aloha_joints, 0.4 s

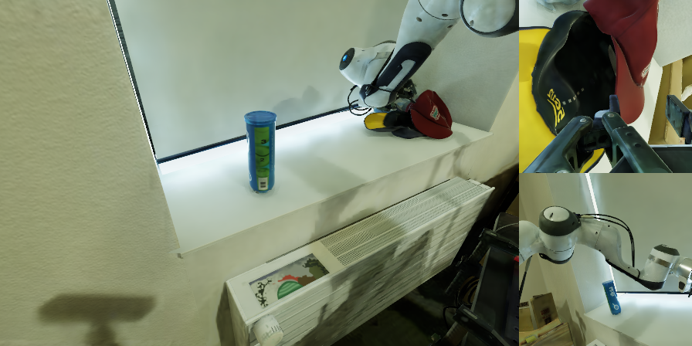R joints -8 58 -33 -78 -39 125 -122, 534 -546 126, -39 -77 -51, -69 -13 71, 47. Camera 276 498 421, 60 -60 -53, -72 -70 -3
[-0.146, 1.016, -0.568, -1.362, -0.685, 2.173, -2.134, 0.54]

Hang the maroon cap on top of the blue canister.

[-0.226, 1.171, -0.566, -1.200, -0.695, 2.153, -2.199, 0.55]
